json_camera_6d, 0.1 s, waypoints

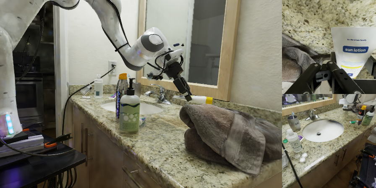R 209 18 778, 47 87 -13, 40 -8 91, 52. Camera 220, 4 -99 -14
{"arm": {"position": [0.209, 0.018, 0.778], "rotation": [-0.784, 0.486, 0.387, 0.401, -0.080, 0.913], "gripper": 0.052}}

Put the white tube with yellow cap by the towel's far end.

{"arm": {"position": [0.255, 0.026, 0.798], "rotation": [-0.853, 0.502, 0.144, 0.084, -0.140, 0.987], "gripper": 0.013}}
